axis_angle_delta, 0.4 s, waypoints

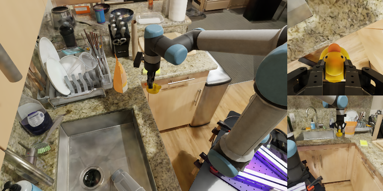R 488 31 132, 0 0 -100, 47 -88 0, 24. Camera 109 562 754, 42 -53 -74, -78 -63 0

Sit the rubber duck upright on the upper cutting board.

position: 4.9 -15.7 0.7; rotation: 0.08 0.19 0.98 1.3; gripper: 0.0
